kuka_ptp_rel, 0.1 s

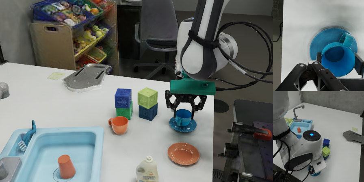R joints -35 38 -2 -139 -5 177 52, 363 -262 43, -1 0 -100, 99 13 -1, 58. Camera 340 492 569, 22 -84 -50, -97 -25 0

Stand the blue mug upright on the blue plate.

PTP_REL {A1 0.00, A2 0.35, A3 -0.01, A4 0.23, A5 -0.01, A6 0.12, A7 -0.01}
GRIP(17.6)
